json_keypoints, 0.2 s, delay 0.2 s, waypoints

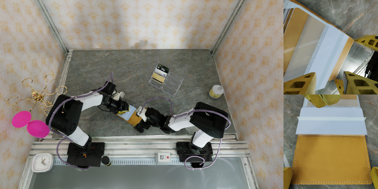R 177 8 15, 40 63 -67, 85 -53 0, 92. L 215 84 42, -7 -68 -73, 2 -73 68, 28. Camera -189 15 960, 49 -2 -87, -1 -100 2
{"right": {"points": [129.8, -67.4, 94.8, 129.6, 38.1, 14.6, 224.7, -21.7, 14.5]}, "left": {"points": [223.1, 165.6, 130.3, 215.3, 66.7, 58.6, 214.4, 101.8, 26.2]}}

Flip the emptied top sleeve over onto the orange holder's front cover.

{"right": {"points": [127.3, -71.9, 85.6, 124.5, 30.2, 1.1, 220.3, -29.3, 1.3]}, "left": {"points": [230.1, 163.5, 150.5, 226.9, 62.3, 81.8, 227.2, 96.6, 48.1]}}
